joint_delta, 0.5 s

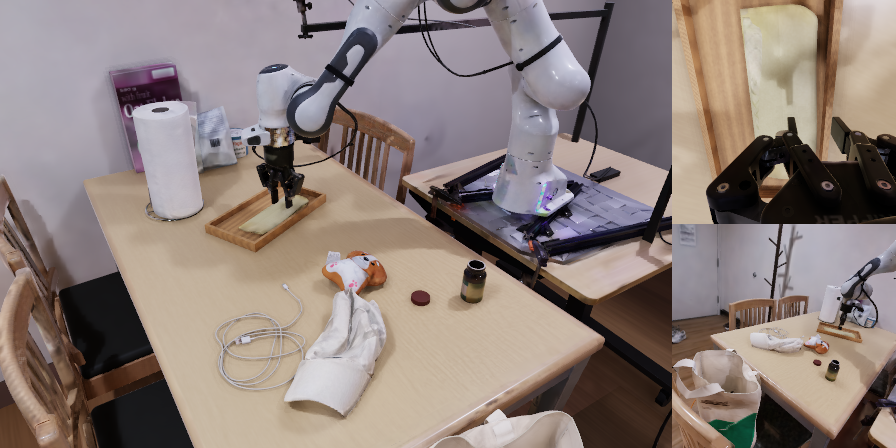R joints -22 35 -6 -108 6 143 -57, 564 -295 58, 1 0 -100, -44 90 -1, 42. Camera 1024 789 691, -43 -74 -52, -87 50 -1

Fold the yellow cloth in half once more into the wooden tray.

R523414492553473354536520
